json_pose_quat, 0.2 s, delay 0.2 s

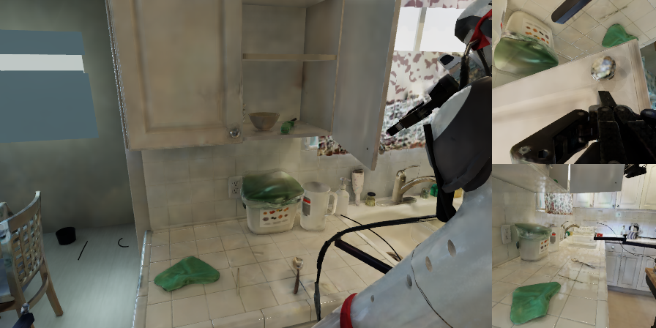R 370 -300 575, 52 48 -70, -68 73 -1, 0. Camera -268 257 730, 92 -22 -31, -24 -97 0
{"arm": {"position": [0.370, -0.300, 0.575], "rotation": [0.360, -0.342, 0.857, 0.138], "gripper": 0.000}}

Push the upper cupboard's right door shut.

{"arm": {"position": [0.373, -0.273, 0.572], "rotation": [0.360, -0.320, 0.867, 0.132]}}
